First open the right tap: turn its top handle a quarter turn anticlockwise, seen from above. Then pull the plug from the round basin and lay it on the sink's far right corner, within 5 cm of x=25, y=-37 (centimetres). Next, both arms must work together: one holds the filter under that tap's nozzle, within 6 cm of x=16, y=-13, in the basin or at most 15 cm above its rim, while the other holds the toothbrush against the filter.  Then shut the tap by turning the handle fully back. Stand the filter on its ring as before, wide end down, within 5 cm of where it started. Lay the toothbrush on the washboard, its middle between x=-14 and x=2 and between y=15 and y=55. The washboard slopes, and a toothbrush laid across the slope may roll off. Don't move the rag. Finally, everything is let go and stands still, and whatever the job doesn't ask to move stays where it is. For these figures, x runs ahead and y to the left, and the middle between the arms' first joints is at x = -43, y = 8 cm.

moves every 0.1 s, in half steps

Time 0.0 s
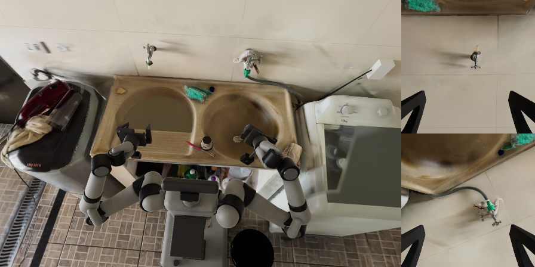C562 R559719365504561579414462534089e593751276 L436719377508537593400498509089e393757291

R502502500504498504500
R502500498508496505500
R506504497517488513500
R510506499526484520500
R518510504529482530500e458582479
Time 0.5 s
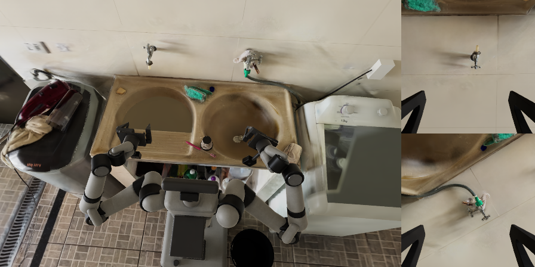C562 R560720365489550586417448519089e589759272 L436719377508537593400498509089e393757291

R517510509531480535500e455582488
R516500519535480539500
R516500527534480541500
R516504545530484544500
R515498555528486546500
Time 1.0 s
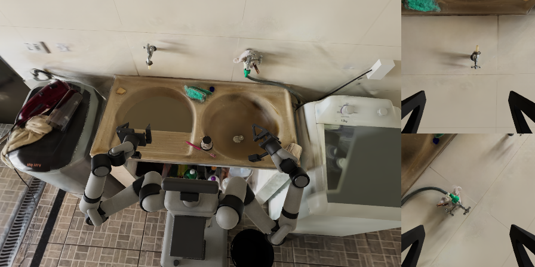C562 R564723374461516590442419489089e581774272 L436719377508537593400498509089e393757291

R513494577524492548495e502518524
R516490593520496550495e516502529
R507494606512500551500
R504488614508504549500
R500482614502506548500
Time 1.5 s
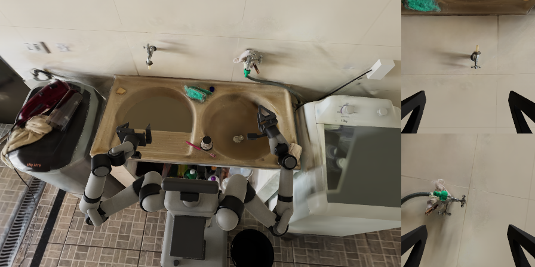C562 R568723400462486591487403479084e584776282 L436719377508537593400498509089e393757291

R497478611496508549500
R497474601492510549500
R494472593492508549500e536450573
R491470581490506549495e528450574
R494470577488508547495
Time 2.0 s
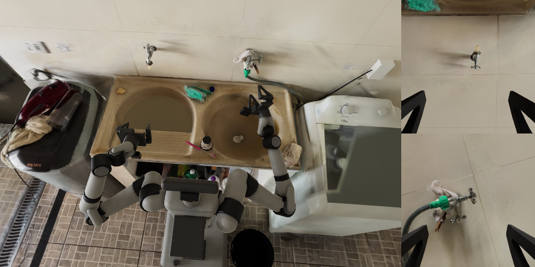C562 R566721425476482596532406490080e592767300 L436719377508537593400498509089e393757291

R502470568488508549500
R501470560488506551500
R501470554488506553500
R500472550488506553500
R498472544489506555500
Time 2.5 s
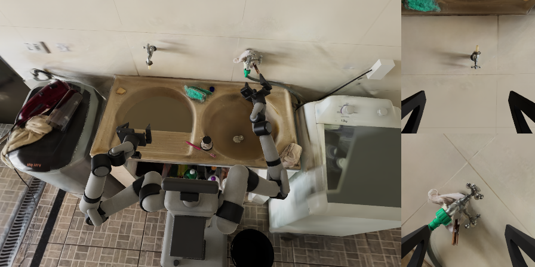C562 R565718439489488599571429499079e587766318 L436719377508537593400498509089e393757291

R498476542489506555500
R495478539491506555500
R495480535489506555500
R493482531489504555495
R490482529491504555495
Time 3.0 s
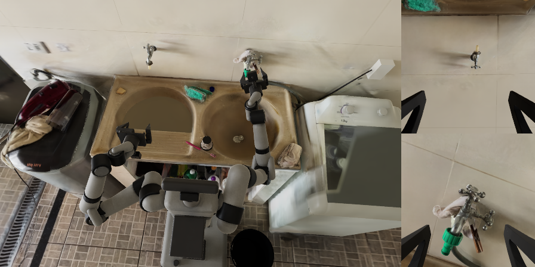C562 R564715448497496600596471501075e573769335 L436719377508537593400498509089e393757291

R494484525492506549500
R498484520492506543500
R499486512495504531500
R499490508498502520500
R502496504499502508500
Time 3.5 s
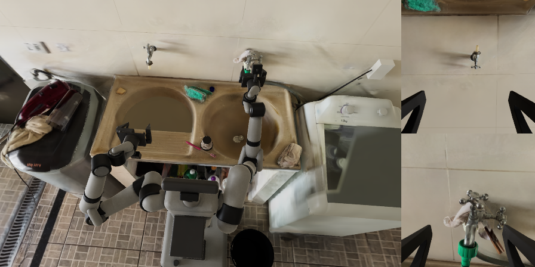C562 R563712451500501600600499500074e560768345 L436719377508537593400498509089e393757291

R504502504
R506500501
R506500501
R506500501
R506500501
R504500500
hold
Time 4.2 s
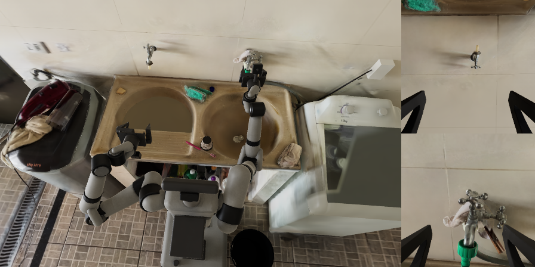C562 R563712452501501600600499499074e560768346 L436719377508537593400498509089e393757291

hold
R503500514
R504500526
R505500558
R505498582
R499498586500496500491e479452536
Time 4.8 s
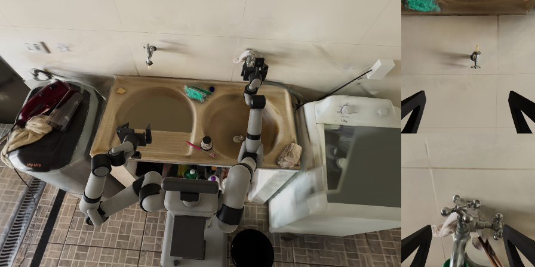C562 R567715464504503600600500496072e560762350 L436719377508537593400498509089e393757291

R494490577502496500491e475450536
R486484551504496502492
R494486527
R493488509504498498489
R492496505502496498490
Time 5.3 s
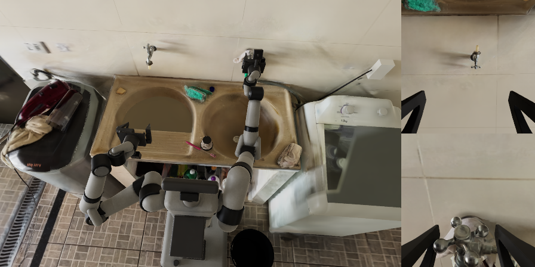C562 R566713474502502600600500498055e557755354 L436719377508537593400498509089e393757291

R496498502502496498489
R498498502502496500494
R498498500502488498500
R496498500502482496500
R496498500501472494500
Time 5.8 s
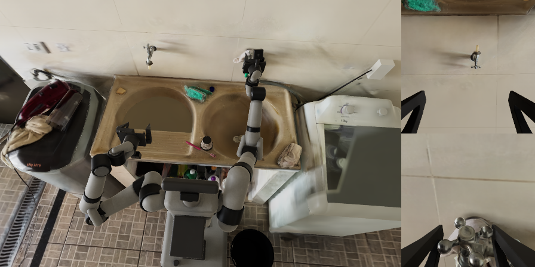C562 R565713474493502600600499507050e559754353 L436719377508537593400498509089e393757291

R494498501499464494506
R494498499499454492500
R494498499501448492500
R496500498501450492500
R498500496501454492500
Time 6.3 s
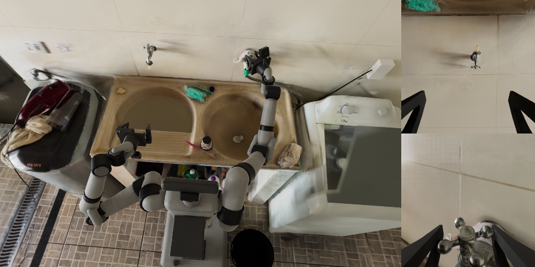C562 R564713473453503588588493547050e569745351 L436719377508537593400498509089e393757291

R496498496499458492500
R494498499499462492500
R494496499499472494500
R494496499501480494500
R496496498502488496520
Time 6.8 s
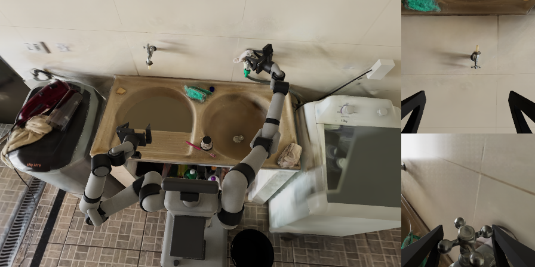C562 R563713473432506573572490568053e569733353 L436719377508537593400498509089e393757291

R496498498502496498520
R498498500502508500513
R498498500500518502500
R502506502501538506500
R508512501499552508500
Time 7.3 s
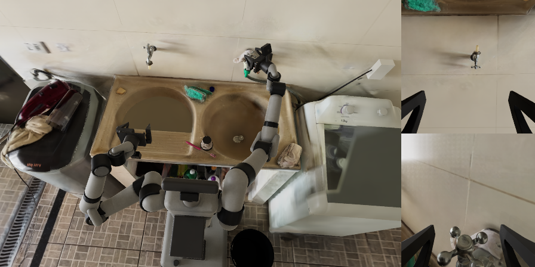C562 R564711474448504585585490552068e569740352 L436719377508537593400498509089e393757291

R506516501499558510500
R504512502499562512500
R494506501501562512500
R494502501503562512500
R492500501501550510494
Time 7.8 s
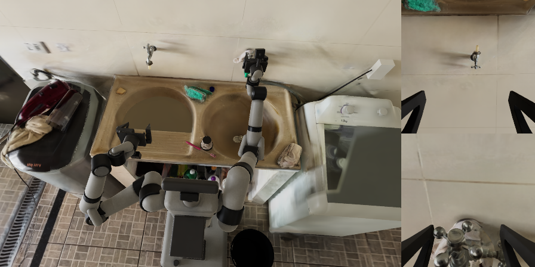C562 R568712474503502600600500497067e558754354 L436719377508537593400498509089e393757291

R490502501501538508494
R490498501500522504486e443508517
R494498501500512502490e455508512
R496500498502502502489
R498500498502498500494
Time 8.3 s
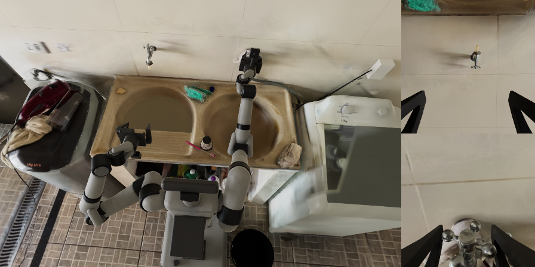C562 R566712474518502598598503482050e548755357 L436719377508537593400498509089e393757291

R498502500500490498500
R498502500500482498500
R498500498499468494500e529506489
R496500498501460492507e541502484
R492502499501452492500
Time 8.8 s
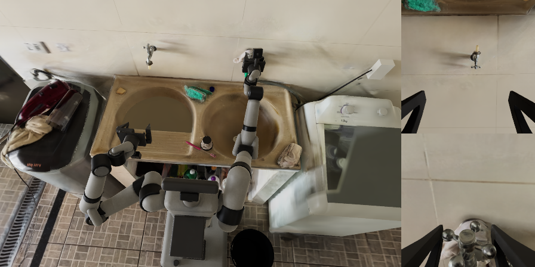C562 R565712474494502600600499506049e555755355 L436719377508537593400498509089e393757291

R494502499501446492500
R494502497499442490500
R494504497499444490500
R496504496499450490500
R498502496499456492500
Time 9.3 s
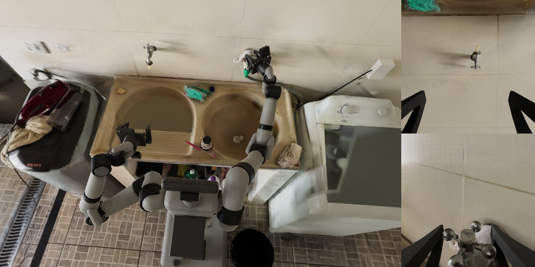C562 R563712473449503586586492551049e567746352 L436719377508537593400498509089e393757291

R498502496499468492500
R498500498499478494500
R498498498502488496521
R500502498500494496521
R498500498500496498514
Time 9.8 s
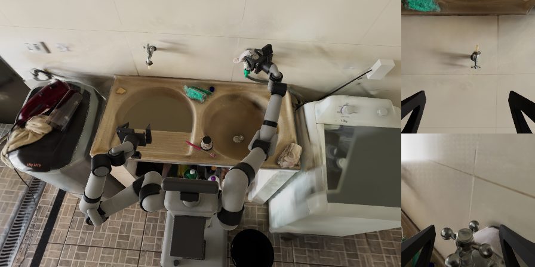C562 R564713473438505579578491562067e568738353 L436719377508537593400498509089e393757291

R496504498
R492500499
R492500499
R494502499
hold
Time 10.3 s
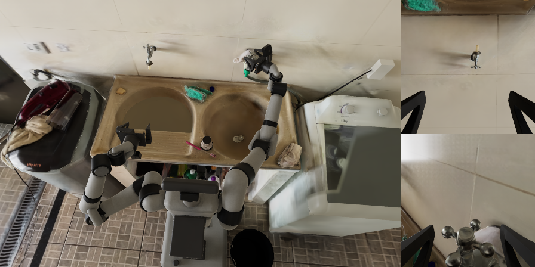C562 R563713473437505578577491563069e568738353 L436719377508537593400498509089e393757291

hold
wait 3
R507500491
R513502485
R531506465
R544514450
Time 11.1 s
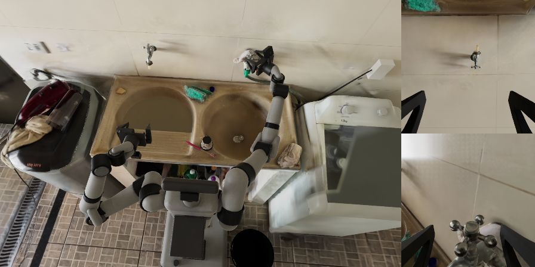C562 R566713469437505577576489564069e571741350 L436719377508537593400498509089e393757291

R559516443
R557518443
R539514459
R526510474
R511504487
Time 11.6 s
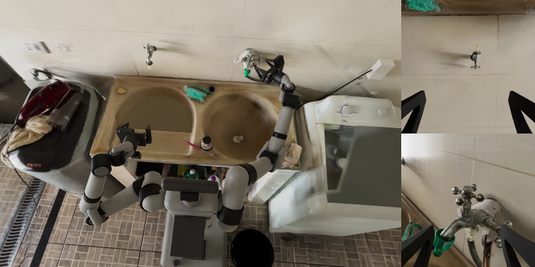C562 R575716459437506578577489563069e578748343 L436719377508537593400498509089e393757291

R503498494
R502496498
R502498498
R504498498
R504498498
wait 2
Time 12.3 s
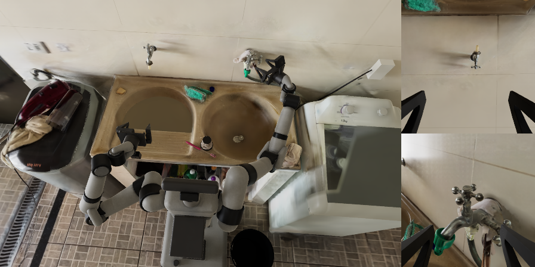C562 R576715458437506578577490563069e578749343 L436719377508537593400498509089e393757291

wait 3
R496500502500506500500
R492500505500512502500
R487498513500524504500
R479500518501532506500
R472502520501538506500
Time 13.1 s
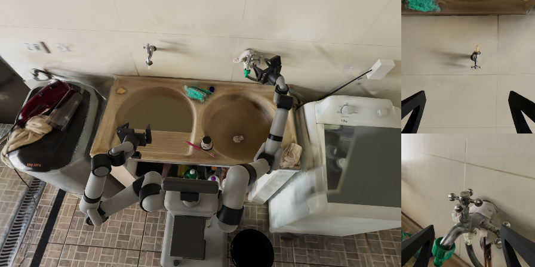C562 R573714460452504588587492548069e574754344 L436719377508537593400498509089e393757291

R474502520501540506500
R472502526501540506500
R465500533501538506500
R466496549501524506496
R473490561500514504500
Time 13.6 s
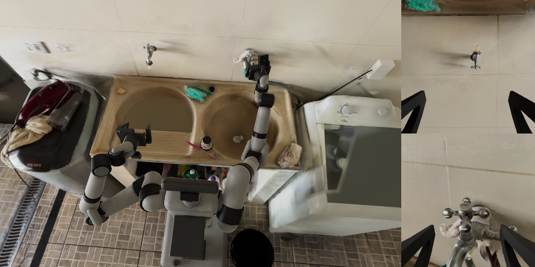C562 R567715468479503598598497522067e563759349 L436719377508537593400498509089e393757291

R488484549502508500500
R489482531
R493492515502502500487
R495500508500502500487
R496500504500502498493
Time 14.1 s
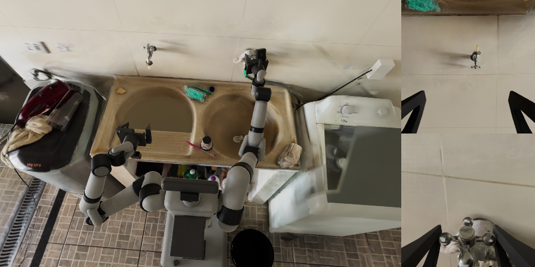C562 R565713473480502598598498520053e560754353 L436719377508537593400498509089e393757291

R502500504
R502500504
R502502504
R502502504500502498493
R502502504500502498493
R500502504500496498494
R500502504500490498504
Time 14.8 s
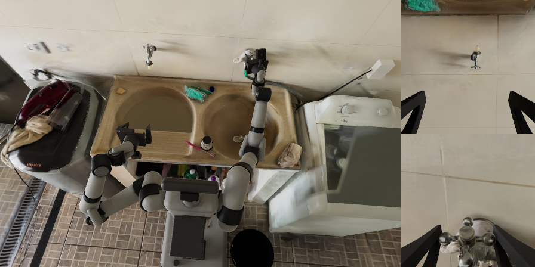C562 R565713473478502598598497522053e561754353 L436719377508537593400498509089e393757291

R498500502500478496500
R498502502499472494500
R498502502499476494500
R500502502502484496500
R498502502500492498517
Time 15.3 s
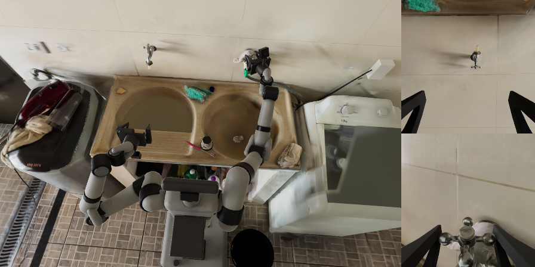C562 R564713473460503592592494540055e566750352 L436719377508537593400498509089e393757291

R498502504500498498517
R498500502500500498512
hold
hold
hold
R503502494
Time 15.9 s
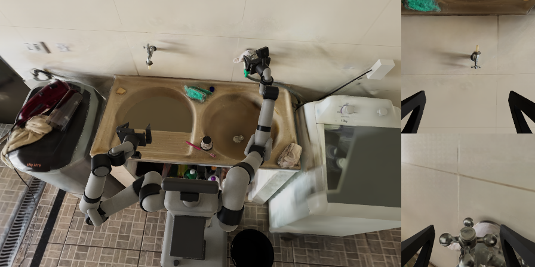C562 R564713473460503592591494540068e566750351 L436719377508537593400498509089e393757291

R509502483
R519506458
R529514439
R540518432
R534522433
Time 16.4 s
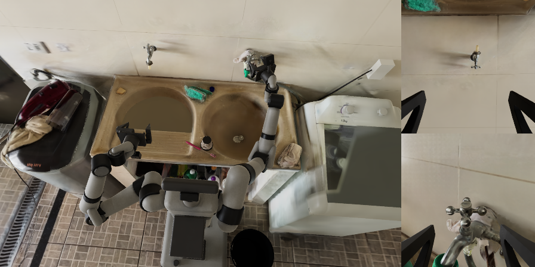C562 R570714461461503592592492539068e571757345 L436719377508537593400498509089e393757291

R522518450
R513512469
R503506486
R501500492
R497500494
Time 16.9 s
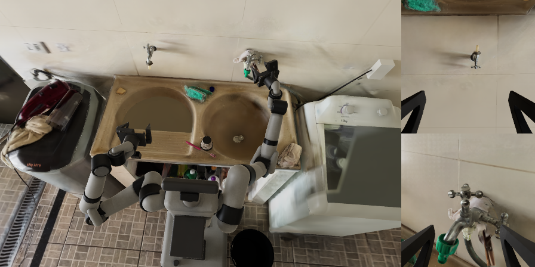C562 R572715456461503592592493539068e573761341 L436719377508537593400498509089e393757291

R500500496
hold
hold
hold
hold
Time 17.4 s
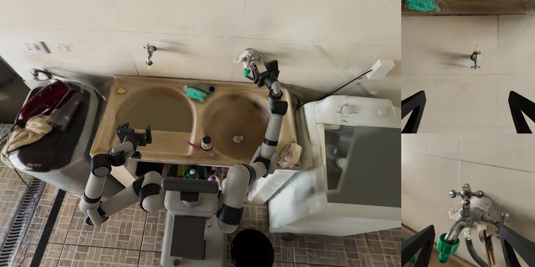C562 R572716456460503592592493540068e573761341 L436719377508537593400498509089e393757291

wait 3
R496506498498498498500
R490512499494498499500
R488540477481496494500
R486562455473494488500
R486588431462492481500
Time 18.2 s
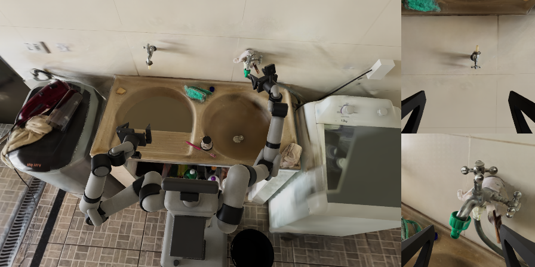C562 R570724449458519589590494544068e577762337 L436719377508537593400498509089e393757291

R491606416456494480500
R492610410456492480500
R497608412456492480500
R497616418454494478500
R498618426454496478500
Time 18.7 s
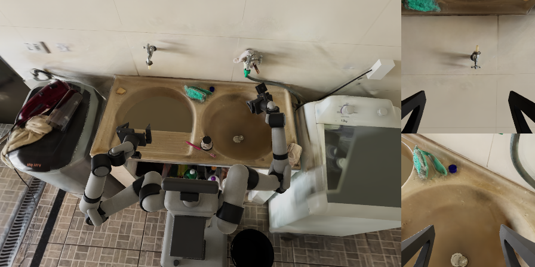C562 R568751427460558571586497551068e588760323 L436719377508537593400498509089e393757291

R499628440456496478500
R500636450456496478500
R507640467458500477500
R514634481460502475500
R522632496464506475495e498462528
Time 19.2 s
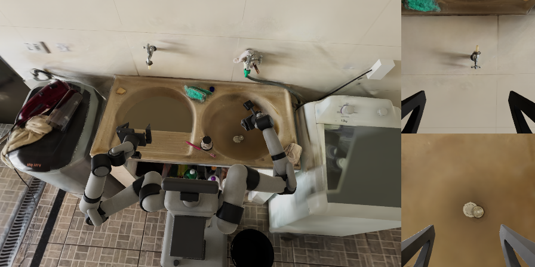C562 R566784417469585542584504555068e593755319 L436719377508537593400498509089e393757291

R525620506470506474495
R523616512472506476495
R515616517474504476500
R500614520481500484500
R492608523487498491500
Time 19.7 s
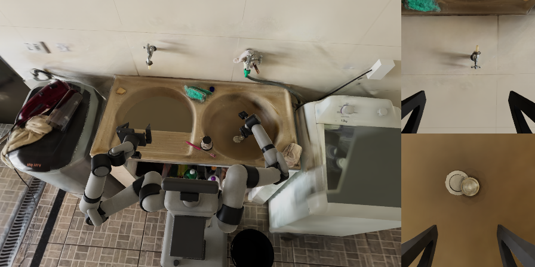C562 R572820417490598516587501550062e585753331 L436719377508537593400498509089e393757291

R490592521496500494500
R483580517
R487554515
R495540508
R501518508
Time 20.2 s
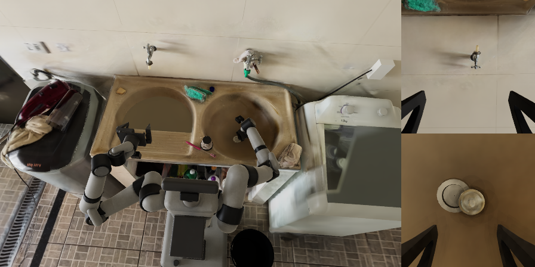C562 R570835419490599514587502549062e578759336 L436719377508537593400498509089e393757291

R501504508
R499500506
R501500506
R501500506
R501500506
R498500504
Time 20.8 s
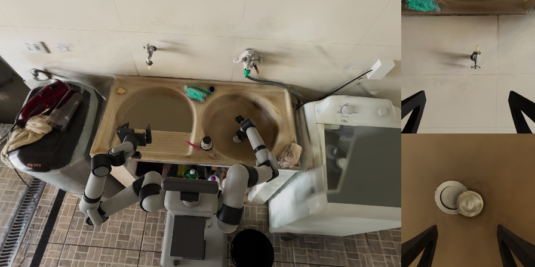C562 R570835420491599515587501550062e578759336 L436719377508537593400498509089e393757291

hold
hold
hold
R499510506500498500495
R497522510500498500495
R493540511498500500493
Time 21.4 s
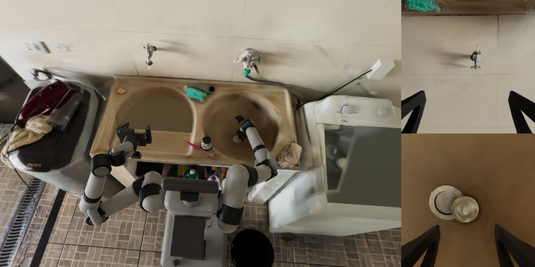C562 R570838422492598516587499550056e576760337 L436719377508537593400498509089e393757291

R489552511
R489544509
R490530505
R496518502
R500510502
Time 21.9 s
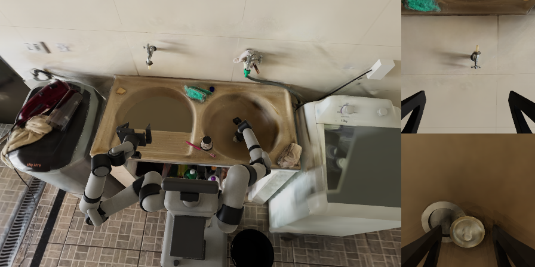C562 R568846424492599515586500551053e571763340 L436719377508537593400498509089e393757291

R502504500500502502460
R502502500500502502460
R502502498500500500463
R502502498500500500467
R502504498498500500467
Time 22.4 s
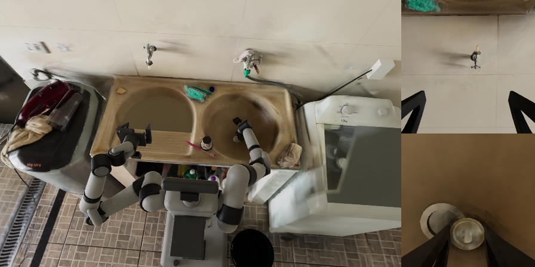C562 R568847424491598515586500550035e570763341 L436719377508537593400498509089e393757291

R502502498498500500467
hold
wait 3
R502488500
R502476498
R500446498
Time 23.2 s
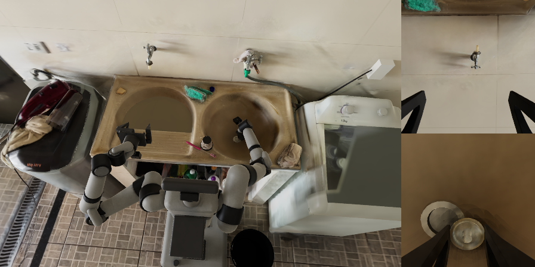C562 R569844424492599515586500550035e572762340 L436719377508537593400498509089e393757291

R504418500500502502490
R515388507508508501490
R525374510514516503490
R537374513522526504490
R543378512526534504490
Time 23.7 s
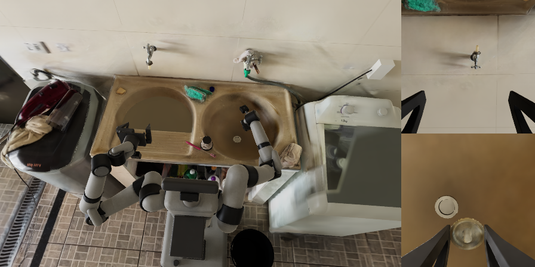C562 R573813428491595529593497538035e580757335 L436719377508537593400498509089e393757291

R539394507527536508490
R533398507527536510490
R544404520529538510490
R541410535531536509490
R562434549531534505490
